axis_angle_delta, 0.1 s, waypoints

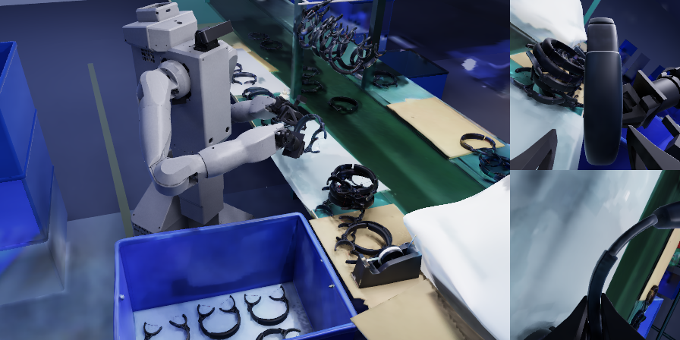R 514 67 156, 5 74 -67, -6 67 74, 10. L 445 169 206, 84 -54 -1, -44 -69 58, 57. Camera 1239 -1330 1128, -47 68 -56, 83 56 0

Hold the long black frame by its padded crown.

right position: -0.2 0.1 0.1; rotation: 0.31 0.35 0.89 0.1; gripper: 0.0
left position: 0.5 -0.1 0.1; rotation: 0.64 -0.71 -0.31 0.4; gripper: 5.8
